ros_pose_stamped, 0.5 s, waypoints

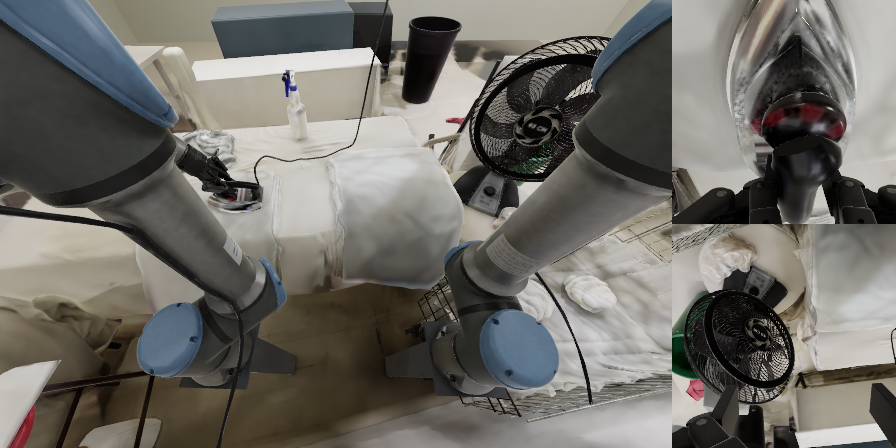R 261 -538 721, 47 3 -88, -3 100 2, 87. L 473 377 121, 15 -46 -88, 99 13 10, 31. Camera -49 3 660, 57 3 -82, 3 -100 -1
right_pose: {position: {x: 0.2613, y: -0.5383, z: 0.7213}, orientation: {x: -0.010, y: 0.969, z: 0.013, w: 0.245}}
right_gripper: {position: 0.0874}
left_pose: {position: {x: 0.4727, y: 0.3770, z: 0.1205}, orientation: {x: 0.647, y: 0.721, z: -0.126, w: 0.214}}
left_gripper: {position: 0.0306}

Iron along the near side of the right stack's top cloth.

right_gripper: {position: 0.0875}
left_pose: {position: {x: 0.4677, y: 0.4097, z: 0.1228}, orientation: {x: 0.649, y: 0.722, z: -0.119, w: 0.208}}
left_gripper: {position: 0.0000}
